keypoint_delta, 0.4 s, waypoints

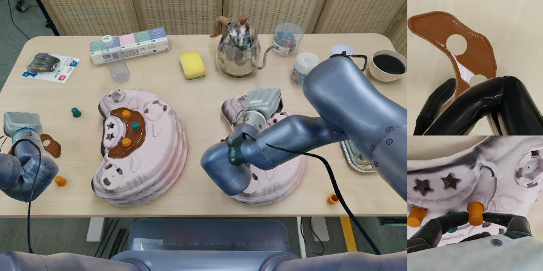R 148 609 416, 18 98 8, 16 -11 98, 16, tips 3 100 108, -10 116 139, -19 80 94, -33 81 77, -49 81 65. L -509 681 392, -14 99 -1, -34 -4 94, 46, tips 16 91 119, 36 128 140, 34 77 90, 45 78 69, 61 79 61. Camera 700, -1 86 52, 100 1 0

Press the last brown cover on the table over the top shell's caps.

R498505501504498517498501485t500500500i500500500 L500500500516502457485498543t500500500i500500500r500500500
